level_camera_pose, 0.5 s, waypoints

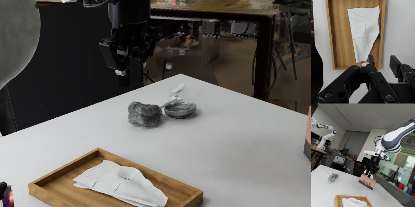R -46 344 917, 0 100 0, 64 0 77, 34. Camera 578, 0 40 92, 100 0 0
R488586479500600500564500577034

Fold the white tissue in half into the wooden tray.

R488586479500600501564500577033
